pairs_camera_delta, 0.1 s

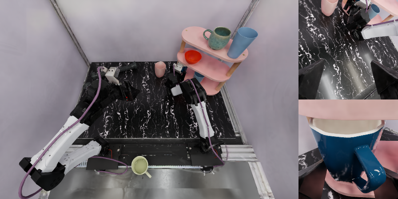R 249 -231 1012, 60 -75 29, 80 52 -30, 75. L -93 -52 662, 56 -52 64, 80 16 -58, 87. Camera 855, -2 -51 -86

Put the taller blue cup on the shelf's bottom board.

R: position x=+0 y=+8 z=+20 rotation rx=-1.0 ry=+0.6 rz=+0.1 grip=-23 | L: position x=+0 y=+0 z=+0
